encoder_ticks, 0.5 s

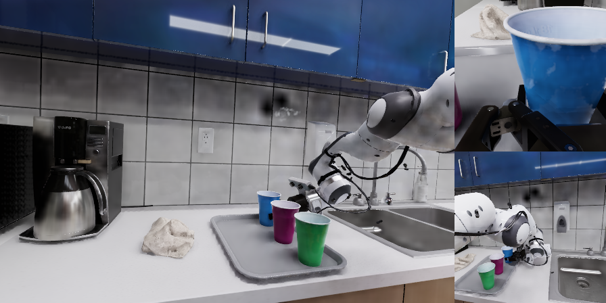R joints -24 69 12 -66 60 95 45, 700 54 45, 3 97 -23, 100 -3 -1, 72. Camera -61 439 311, 96 -28 -4, -27 -96 5
1773,2834,2186,1295,2725,3124,2559,72

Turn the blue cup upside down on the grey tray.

1768,2811,2188,1262,2728,3137,2545,73
